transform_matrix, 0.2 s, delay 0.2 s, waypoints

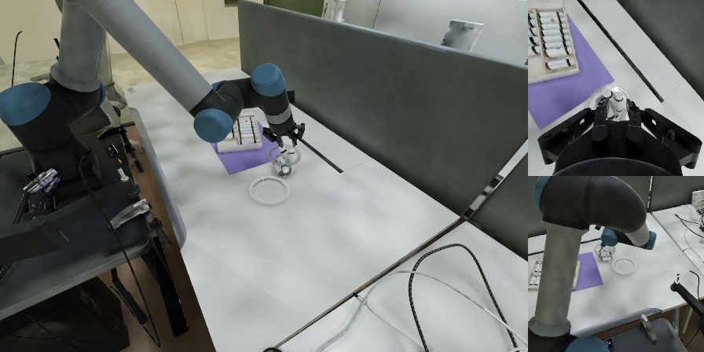R 645 -251 118, 42 20 -89, 75 -63 21, 35. Camera 218 -810 583, 38 64 -66, 86 -51 0
matrix: 0.516 0.749 0.416 0.645 0.750 -0.630 0.201 -0.251 0.413 0.208 -0.887 0.118; gripper: 0.035

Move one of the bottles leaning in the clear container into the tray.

matrix: 0.498 0.759 0.419 0.646 0.760 -0.615 0.212 -0.257 0.418 0.213 -0.883 0.114
